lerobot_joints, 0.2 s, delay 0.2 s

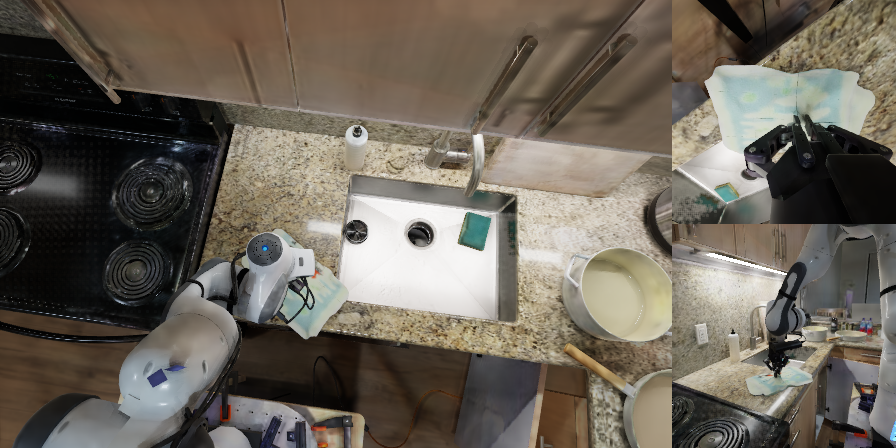R joints -12 10 0 -144 1 155 22, 458 -95 44, 0 0 -100, 54 84 0, 14. Camera 294 -253 1131, 30 3 -95, 12 -99 0
{"j1.pos": -11.8, "j2.pos": 10.4, "j3.pos": 0.1, "j4.pos": -143.8, "j5.pos": 1.0, "j6.pos": 154.9, "j7.pos": 21.8, "grip.pos": 16}

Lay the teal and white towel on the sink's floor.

{"j1.pos": -14.5, "j2.pos": -3.7, "j3.pos": -2.6, "j4.pos": -137.0, "j5.pos": 0.5, "j6.pos": 134.0, "j7.pos": 16.0, "grip.pos": 0}
